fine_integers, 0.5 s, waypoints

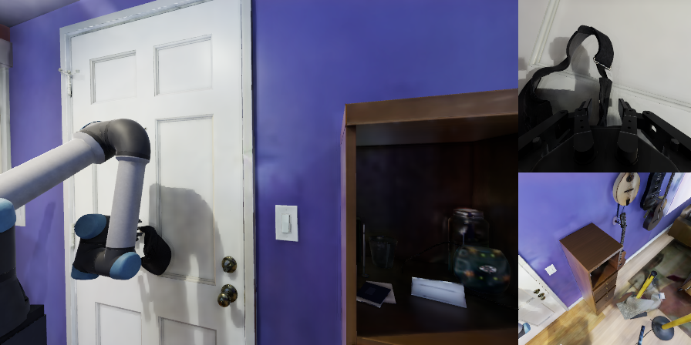R -9 580 49, 1 96 -27, -21 26 94, 42. Camera 521 -403 293, -1 100 -1, 100 1 -1
-934,58030,4912,-2379,23864,18118,4205

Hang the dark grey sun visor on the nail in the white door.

-1023,52448,4918,-2376,23860,18113,4224
